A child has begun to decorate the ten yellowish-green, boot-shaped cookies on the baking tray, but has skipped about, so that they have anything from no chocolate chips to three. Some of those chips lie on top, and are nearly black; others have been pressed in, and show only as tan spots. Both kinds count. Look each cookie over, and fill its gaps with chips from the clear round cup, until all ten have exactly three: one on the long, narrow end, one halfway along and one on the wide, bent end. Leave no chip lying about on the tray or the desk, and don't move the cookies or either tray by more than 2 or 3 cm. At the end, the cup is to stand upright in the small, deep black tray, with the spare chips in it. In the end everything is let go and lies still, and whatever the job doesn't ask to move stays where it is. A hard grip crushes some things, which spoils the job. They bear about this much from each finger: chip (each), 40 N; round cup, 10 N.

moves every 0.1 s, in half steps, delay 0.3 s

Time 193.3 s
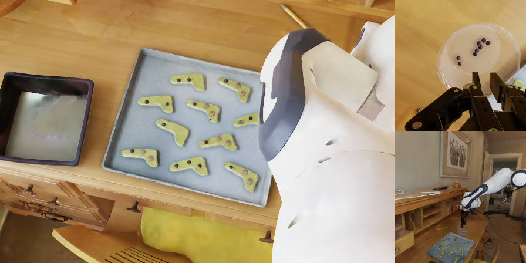C569 R562695332495599513409501458016e518573232

R498496494
R496496495
R496496495
R497496497
R497496497
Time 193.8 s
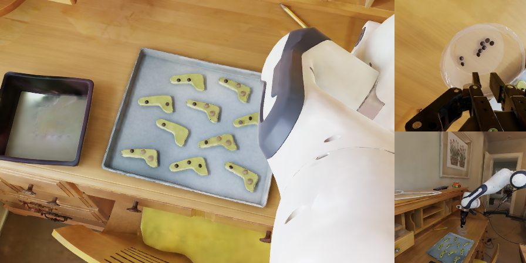C569 R562696332495599513409501458016e518574232

R497496497
R497496497
R497496497
R499496496
R499498496
R499500496
R499500496
R499502496
R501514496
R501524498
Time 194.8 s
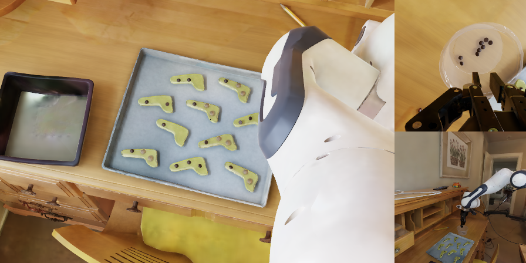C569 R562695332495599513409500458016e518574232

R504546499
R505566503
R509574508
R510574512
R509560516
R507546519
R509528523
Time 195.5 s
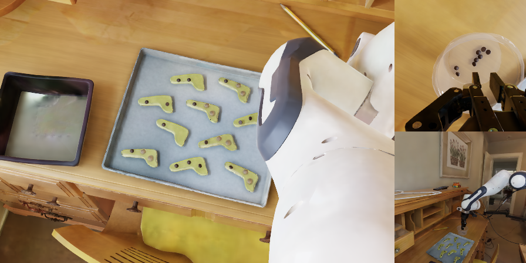C569 R562704330494599511409499459016e519576234

R507518523
R507512525
R505512526
R505512526
R505512526
